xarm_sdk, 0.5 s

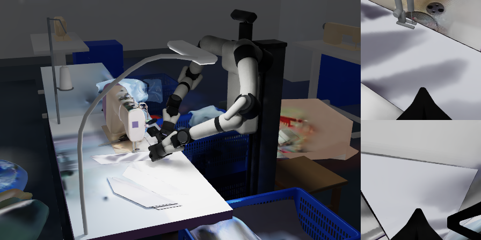R 384 -14 15, 42 37 -83, 12 88 46, 0. L 445 31 15, 32 -74 -60, -92 -39 0, 0. Camera 896 1710 819, -31 -89 -34, -94 33 0
right.set_servo_cartesian([383.8, -14.4, 14.6, 151.1, 19.0, 162.0])
right.set_gripper_position(0)
left.set_servo_cartesian([445.0, 31.1, 15.2, -179.9, -53.3, -67.0])
left.set_gripper_position(0)

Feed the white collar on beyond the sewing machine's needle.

right.set_servo_cartesian([400.6, -23.0, 10.7, 151.9, 18.9, 162.5])
left.set_servo_cartesian([457.0, 37.0, 11.4, -179.7, -52.7, -64.6])
